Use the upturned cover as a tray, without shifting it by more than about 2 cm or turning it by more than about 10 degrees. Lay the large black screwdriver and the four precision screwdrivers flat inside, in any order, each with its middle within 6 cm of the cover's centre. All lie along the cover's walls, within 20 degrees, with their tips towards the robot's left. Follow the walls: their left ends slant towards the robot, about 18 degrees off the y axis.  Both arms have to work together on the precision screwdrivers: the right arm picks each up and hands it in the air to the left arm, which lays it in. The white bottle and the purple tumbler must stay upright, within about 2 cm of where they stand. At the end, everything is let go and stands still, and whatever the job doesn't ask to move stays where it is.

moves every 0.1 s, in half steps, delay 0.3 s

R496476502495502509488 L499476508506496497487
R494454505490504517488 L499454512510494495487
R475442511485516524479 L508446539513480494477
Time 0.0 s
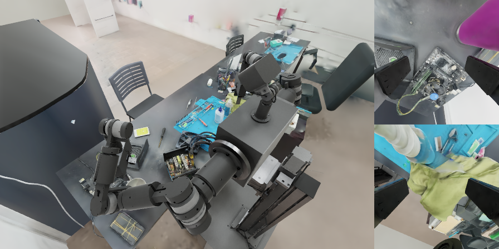C547 R586696489500600497504503600086e630668502 L430696355503600497502497400086e427658304

R458442517483526526482e521472512 L517448563513468494481e493460529
R436478521486540520491e511488505 L531488585506458495489e502478552
R420512527489552513495 L541526600498448496493
R416526525491554509495 L544538604498446498493
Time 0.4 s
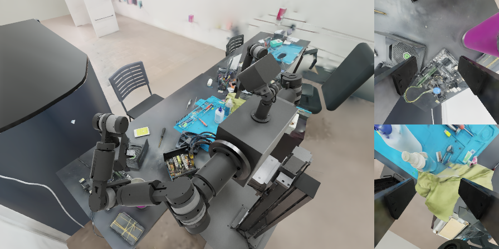C547 R582686491486598489511512599063e630665503 L430686362506600507515506401061e427655308

R414528525491554507500 L546540606498446498495
R412528526491554509495 L546540604496446498494
R412528526491554509500e451532479 L546540604496446498494
R416526527491552507500e447534476 L546540604496446498493e560518590
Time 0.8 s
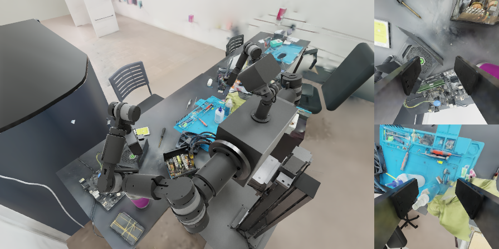C547 R565686497471595490546523586055e629665503 L439690384506599510553505415051e430654323

R414526525491552507500 L544544604496446498495e568514589
R414528525491554509494 L548550603498450498500
R414528525491552509494 L545554600498456498500
R414530525491552507495 L540554590498462498500
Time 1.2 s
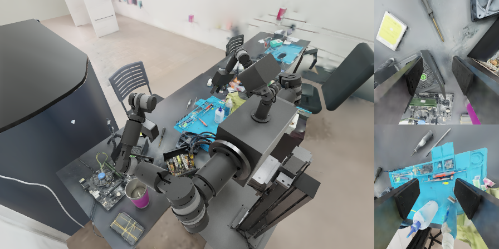C547 R546691503462593498575532558051e619670499 L448697407503599510584503446043e441655342

R414532525490552505500e436514467 L537552580498468498500
R418542523488552497500e423504462 L529542559498476498500
R421552517485550492500 L520530540498484500500
R431552514484542486500 L508518519498492500500
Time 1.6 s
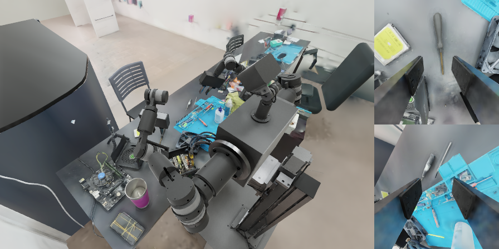C547 R527697509458590508589540521044e609672495 L457709428502599510597500477043e455654357

R443554510482536482500 L504506504
R458540507487526487500 L500502496
R472532505491518489500 L499504494
R486518502495510494500 L500504496
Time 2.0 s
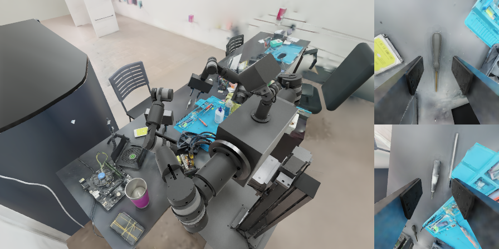C547 R512708513469595510593532483044e593669488 L461714436502600509599500487043e463650363

R495506494 L500504496
L500504496
R502504502
R502504502 Le494492499
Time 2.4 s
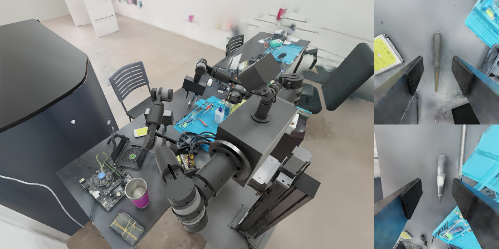C547 R506713513476597508592525471044e582663482 L460713436501600510599500487043e463650363

Le496492498
hold
hold
hold
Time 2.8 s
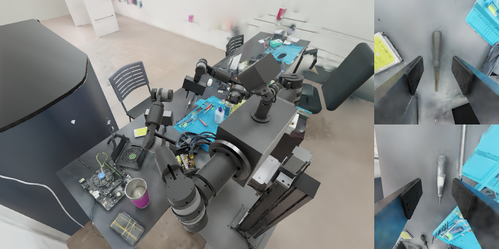C547 R506713513476597508592526471044e582663482 L460714436502600509599500487043e462650363

hold
R496518496498502496494 L498520500500500500493
R493536493497504492494 L498540498500498500493
R493544491497504492494 L498548496500496500493
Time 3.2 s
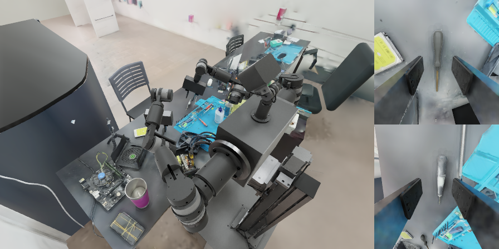C547 R506713513476597508592526471044e582663481 L460714436501600509599500487043e462650363

R493546491497506494495 L496552496500496500495
R495536494 L498542498
R500526498 L500530498
R500514500 L500516498
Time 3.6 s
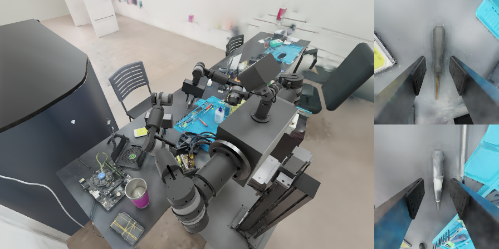C547 R506721513480598507592521467036e579664478 L460722436501600509599500488034e462654362

R500504500e505496508 L500506500
Re505494508
hold
hold
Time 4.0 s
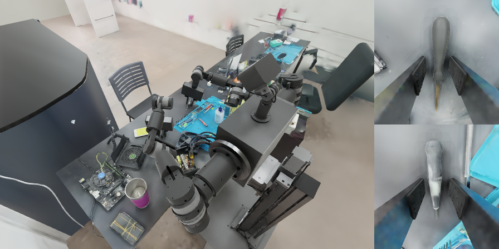C547 R505725512481598507592520466035e579665477 L460726436501600510599500489034e462657361

hold
hold
hold
R496506500500500500486 L500500500500500500467
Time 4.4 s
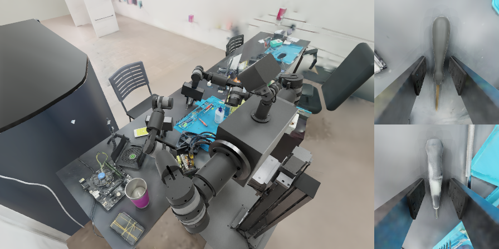C547 R505725512481598507592520466035e579664478 L460726436501600509599500489034e462656361

R494510503500500500486 L500502500500500500467
R496506502500500500494 L500502498498500500486
L500500500500500500486
R500504498500500500478 L500500500500500500486
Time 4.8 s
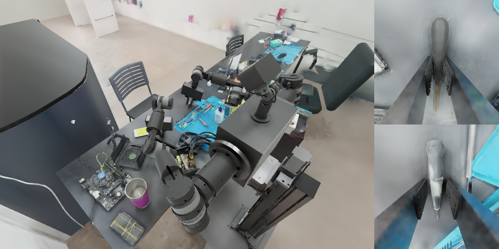C547 R505726512481598507592520466025e579664478 L459726436501600510599500489015e462656362

R504500500500500500479
R502500500500500500483
R500500500500500500483
R498500500500500500483
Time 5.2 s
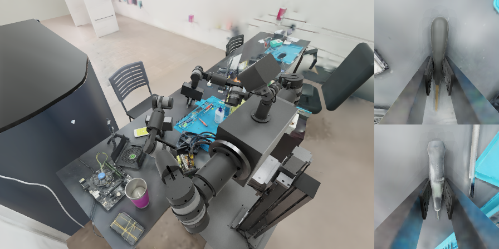C547 R504726512481598507592521466018e579663477 L459726436501600509599501489015e463656362

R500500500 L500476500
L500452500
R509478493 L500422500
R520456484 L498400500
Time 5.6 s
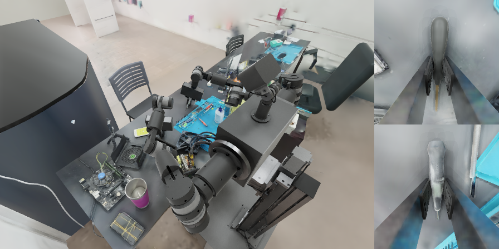C547 R504726512480598507592521466018e579664478 L459726436501600509599500489015e462655362

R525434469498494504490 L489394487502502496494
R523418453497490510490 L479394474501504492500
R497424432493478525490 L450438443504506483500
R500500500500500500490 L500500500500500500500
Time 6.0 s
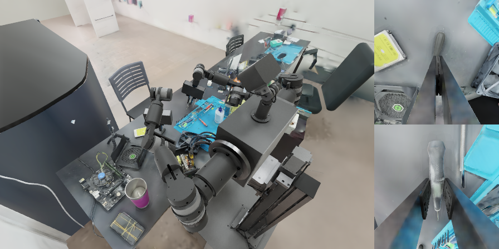C547 R507719509480598507592522467018e581665479 L459709435502600509599499489000e461648362

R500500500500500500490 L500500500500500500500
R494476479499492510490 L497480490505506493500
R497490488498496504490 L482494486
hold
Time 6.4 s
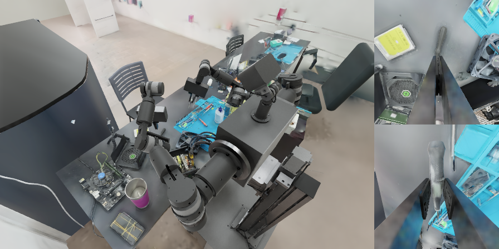C547 R509711503473596503592526472018e584669481 L456700430507599510599494487000e456645359

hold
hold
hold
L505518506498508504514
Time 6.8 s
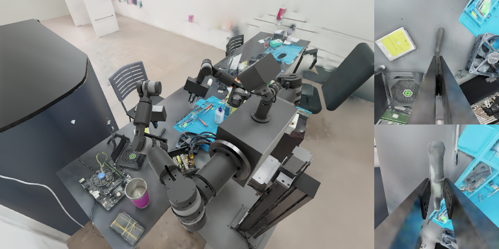C547 R508709501470595502592529474018e585670481 L454698429509599511599493486000e454645358

L511536511499514506512
L516552516499520508521
L516560518499524508516
L514550515499518506514
L511540511499514506510
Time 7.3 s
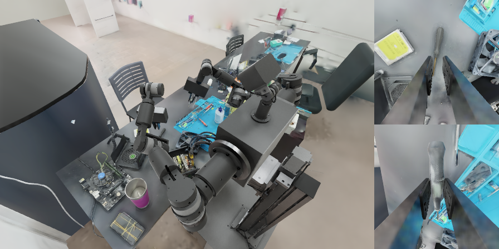C547 R508709501470595502592529474018e585670481 L456703430507599510598496478019e455647359

L507520505500508504500
L502506502
hold
hold
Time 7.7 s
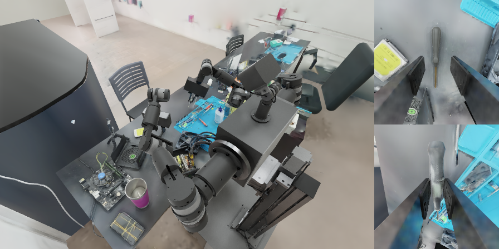C547 R508709501470595502592529474018e585670481 L458713433503600508594500466038e459650361

hold
L498520502
L495540507500498500500
L495550507500498500494
L497552506500498500494
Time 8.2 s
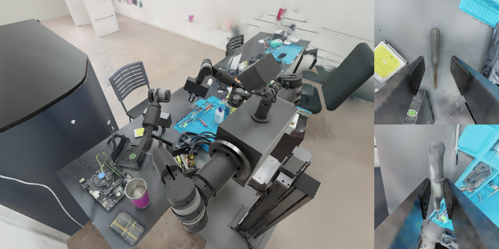C547 R508709501470595502592529474018e585670481 L458714434503600509594500465038e459651361

L498542502
L500532500
L500516500
hold
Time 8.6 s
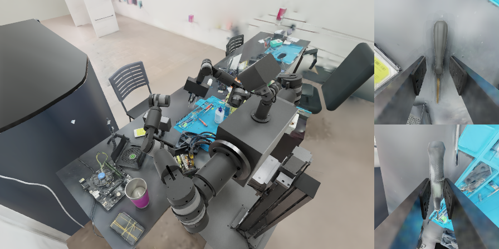C547 R508709501470595502592529474018e585670481 L457724435503600509594500467034e461654361

hold
hold
R502474500 L504500500500500500484
R506448499 L508500497500500500484
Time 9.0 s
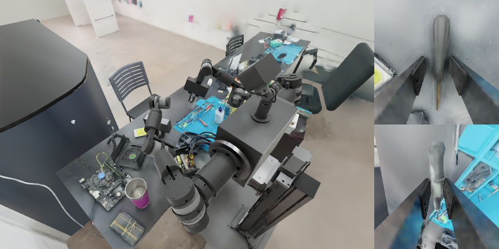C547 R508709501470595502592529474018e585669481 L457726435503600509594500467034e461655361

R496424480497490510490 L504500498500500500493
R487412459494482521490
R472432433491472531490 L500500500500500500480
R460456414490464539490 L500502500500500500481
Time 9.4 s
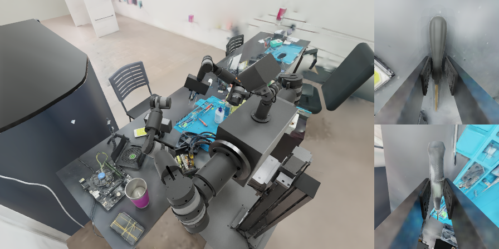C547 R508701500469595501592530475018e584667482 L458726435503600509594501467020e461656361

R456466406488462540490 L500502500500500500486
R456468408488462540490 L500500500500500500486
R458468408488462542490 L500476500500500500486
R458468406486462542490 L500452500
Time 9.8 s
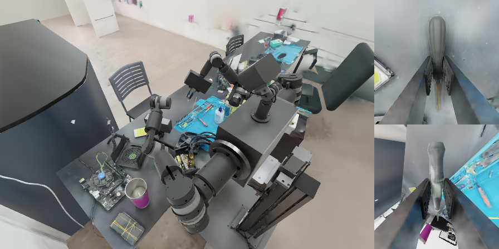C547 R502688485449585486586551493018e585671481 L458726435503600509594501467015e461655361

R456466406486462540490e510528485 L500422500
R458466408488464540490e507518487 L500406500
R458468406486462540490 L491396491500498496490
R458468406486462540490 L482392480499498492490
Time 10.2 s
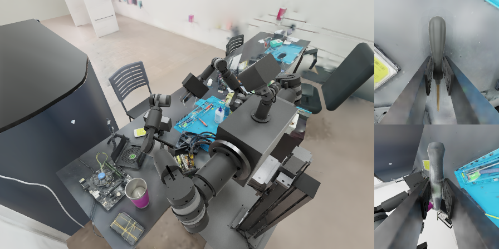C547 R492681465433563461565575511018e587679476 L458720434502600509594501467015e460652361

R460466414488466538490 L454432447502496484490
R465470423489468531490e481488490 L431476419503494475490
R473478441490476523490e486482504 L419500402499492472490
R481482458492484517490 L423498406501492472490
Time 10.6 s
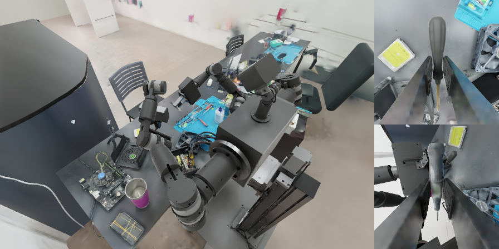C547 R483674445432538437535592519018e585681471 L455699431507599509595496468015e456643360

R492492479497492508490 L426504410499492474490
R497496494 L428510413499492474490
R500500500 L458540448494494485490
Re510494519 L486568483490496497490
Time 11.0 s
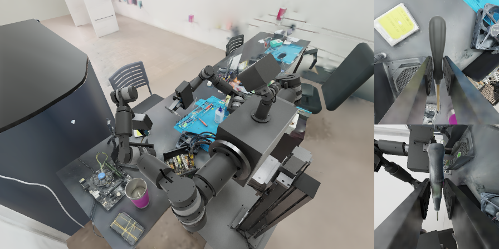C547 R478670434439524425517597517018e582679470 L439698411526596511593478472015e442648346

Re513492523 L500566498490500501490e518522518
L500552498492500501490e518516520
L502526500
L500504500
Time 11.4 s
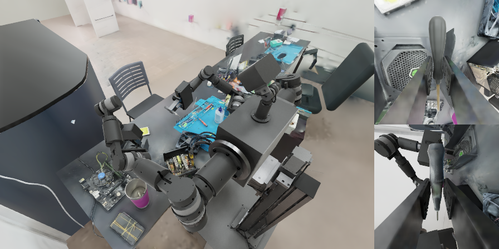C547 R478669433439523424516597517018e582678471 L431708402535594507592468477015e438650340

hold
hold
hold
hold
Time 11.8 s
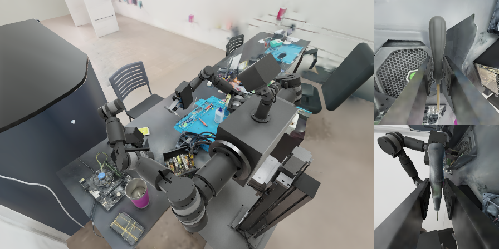C547 R478669433439523424516597517018e583678471 L432713402535594504592467478015e440652342

hold
hold
L502516498494502503490
L501530494490502503490
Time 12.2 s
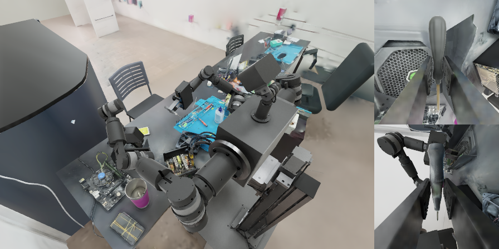C547 R478670433439523424516597517018e583678472 L432713402535594504592467478015e440652343

L501534494492500501490
L502536496494500503490
L502530498
L500524500
L500512500
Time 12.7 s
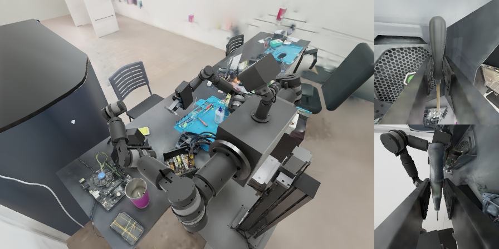C547 R478670433439523424516597517018e583678472 L432719401533594499592467479015e442651345

hold
L500500500500500498514
L500500500500500498507
hold
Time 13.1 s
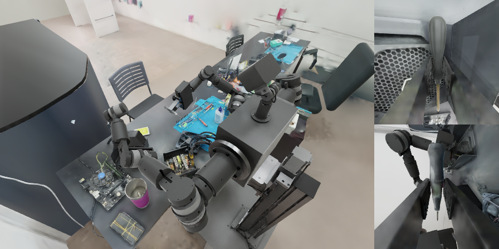C547 R478670433439523424516597517018e583678472 L432722401532595499592468479015e443652345

hold
hold
hold
hold
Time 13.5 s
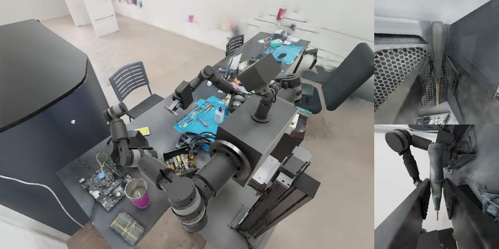C547 R478670433439523424516597517018e583678472 L432722401533594499592467479023e443652346

hold
hold
L500474500
L500446500502500500500
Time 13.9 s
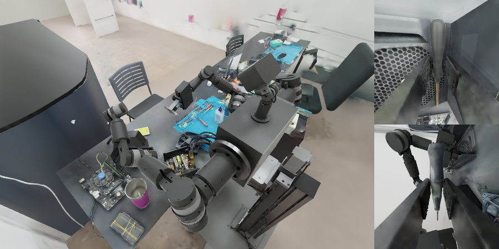C547 R478670433439523424516597517018e583678472 L432723401533594498592467479023e443652346

L500414504512500499500
L502394504520498496500
L524394521513480491500
L543394542507464487500e509488513
L561404558502454486505e521492528
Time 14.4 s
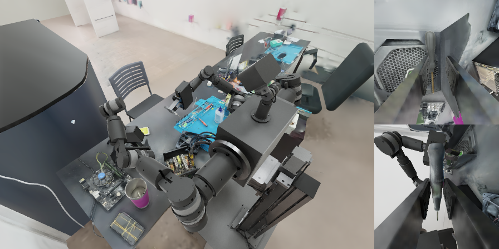C547 R478670433439523424516597517018e583678472 L432709401534594504592468478023e441650344

L567416563498446482505
L569418565498446482507
L570418567498446482505
L572418567498448482506
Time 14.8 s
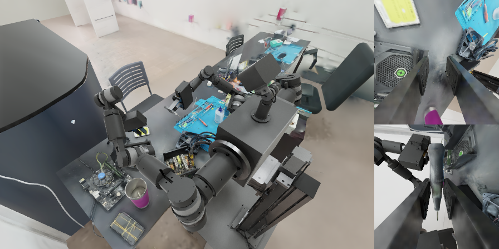C547 R478670433439523424516597517018e583678472 L442688411539590519591459505026e442648345

L572418567496448482500
L563428560496452484505
L558434556498456486500
L547472545499472490500e509494511
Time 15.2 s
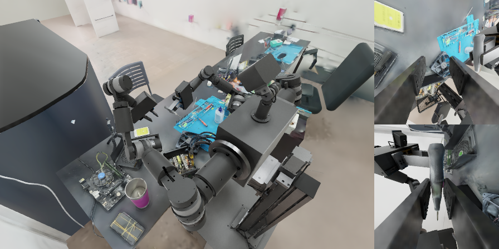C547 R478670433439523424516597517018e583678472 L457670424541585533574448542035e448646351

L534508535500486496500e498506500
L516512516500494498500
L504504504
hold
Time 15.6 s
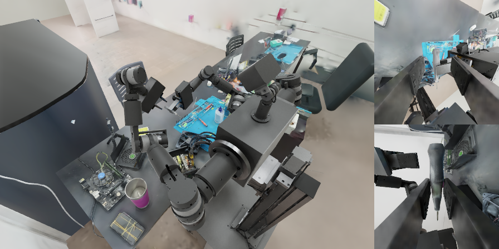C547 R478670433439523424516597517018e583678472 L468660436538582543555443561039e453644357

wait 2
L504514504
L507528507
L509534509
L511534511e491516491
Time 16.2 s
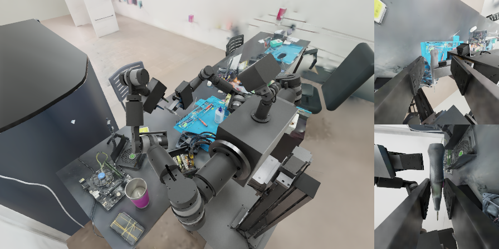C547 R478669433439523424516597517018e583678472 L469662437538582543554442562039e453645356

L511530511500500500490e489510489
L507524511500498500490
L505512506500500500467
L502504502500500500469
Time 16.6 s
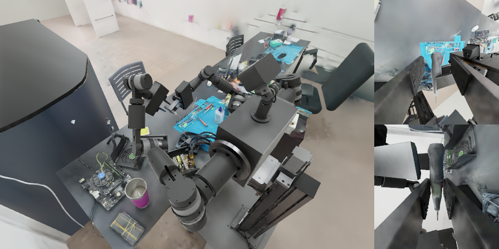C547 R478669433439523424516597517018e583678472 L471668439538582543554442561037e452649356

L500500500498500500484
L500500500498500500484
L500500500500498500484
hold
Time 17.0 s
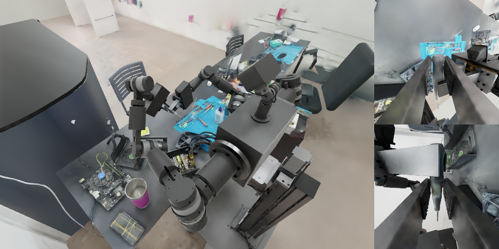C547 R478670433439524424517597517018e583678472 L472671440538582543554443561017e452650355

hold
hold
hold
R500500500500500500516
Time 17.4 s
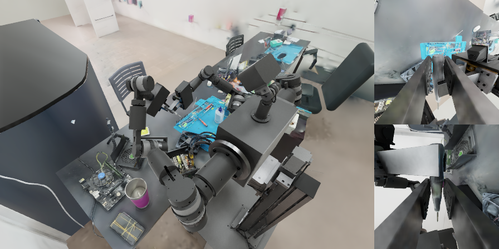C547 R478670433439524424516597517018e583678472 L472671440537582543554443562017e452650355

R500500500500500500516
R500500500500500500507
hold
hold
hold
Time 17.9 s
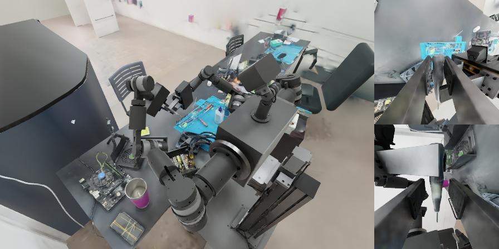C547 R478670433439523424516597517034e583678472 L472671440537582543554443562017e452650355

R516494520
R533488541
R553500561499510490500 L481510488499510506490
R569514575496520482500 L461520476498520514490
R577536580497530470500 L440528464496528521490e470474479
R582552584496538460500e592532536 L423536454495536527490e467470475
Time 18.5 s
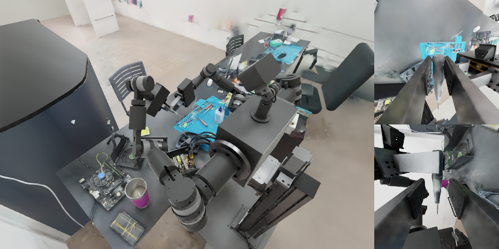C547 R482668439438524425517597517033e587679475 L472671440537582543555443561017e452649355

R581558582496540460500 L410540448495540531490
R581556580496540460500 L407542444496544533490
R583556579495542458500 L405544442494544533490
R585556581497542458500 L403546442494544533490
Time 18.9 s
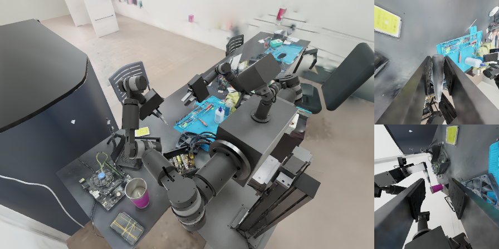C547 R498675456429537440542590505033e604685483 L458678432531589533577456546017e446645351

R583556581497540458500 L401546442494544533490
R583556581495540458500 L401546442494542533490e481524474
R585556581496542460500 L403550444494542533490e483536470
R588554583496540460500 L407556444494542533490
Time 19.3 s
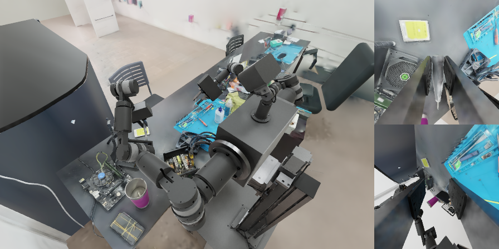C547 R516687473428558461567572484033e619687488 L438687420517596521597480515017e441643346

R590554583496538460500 L435574461490530523490
R588554583496538462500 L463590476485516514490
R581550576497532468500 L485576490489506507490
R571544565497526472500 L498554496492500503490
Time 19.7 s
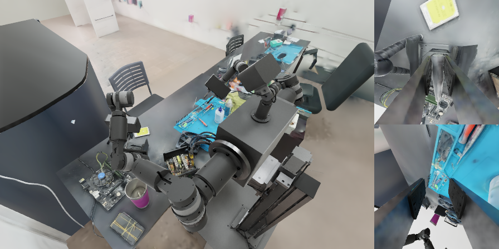C547 R535699490440577478577549459033e629684492 L418699408498599513599504485017e437649340

R556536550498520478500 L502530500
R540526538498514484500 L500508500e509512509
R522512520499508492500 Le509510507
R507502505
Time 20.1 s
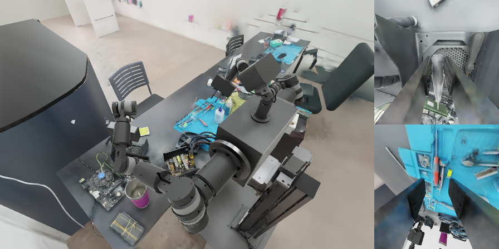C547 R551709505456589488575529441033e635681494 L415713406494600506598507480017e438654339

hold
hold
hold
R489516493 L502516498498500500490
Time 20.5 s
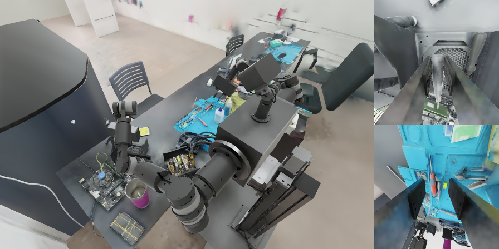C547 R555711509460591489574525437033e636681495 L414713406493600506598508480017e439656340

R479534488 L502532498496502500490
R478544486500498500494 L502540498494502501490
R481546488500498500494 L502542498
R489538493 L502534498
R498530498 L500522498
R500516498 L500510500
